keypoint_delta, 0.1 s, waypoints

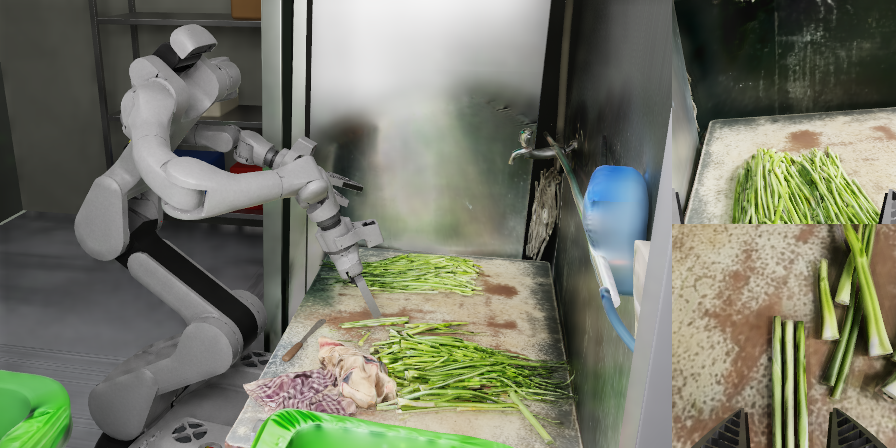R 88 792 1599, 41 91 8, 17 1 -98, 48. L 46 635 1976, 89 34 -31, -33 2 -94, 118. Camera 840, 0 34 94, 100 0 0

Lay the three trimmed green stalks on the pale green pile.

R505504499499501493497501502
